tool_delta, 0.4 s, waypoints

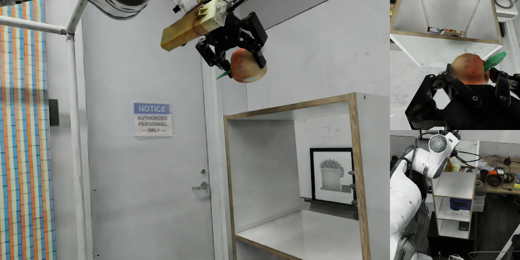R 121 -141 531, 55 68 48, -68 3 73, 75. Camera 244, 0 -4 100, 100 7 0

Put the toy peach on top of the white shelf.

R427496598495504499460
